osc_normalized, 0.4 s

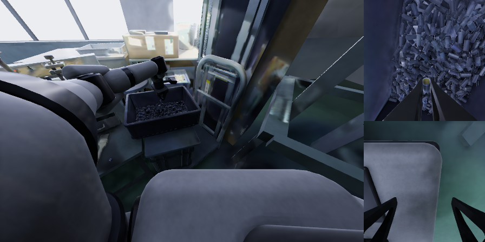R 153 -199 -261, 0 1 -100, 0 -100 -1, 89. L 625 179 134, 14 -6 -99, -83 -55 -8, 12. Base. Camera 63 60 505, 70 -1 -72, 0 -100 1

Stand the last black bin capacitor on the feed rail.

[0.000, 0.000, 0.000, 0.000, 0.000, 0.000, -0.98, 0.324, -0.005, 0.299, -0.075, -0.363, 0.239, 1.00, 0.000, 0.000, 0.000]
